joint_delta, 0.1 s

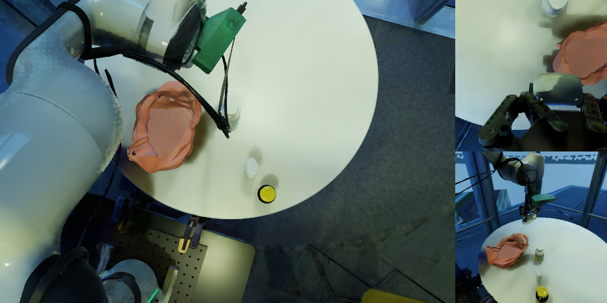R joints -10 17 10 -113 6 128 -78, 607 16 205, 0 12 -99, -96 27 3, 62. Camera 315 -186 921, 14 4 -99, 30 -95 0

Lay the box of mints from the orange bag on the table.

R453588524586582507376482
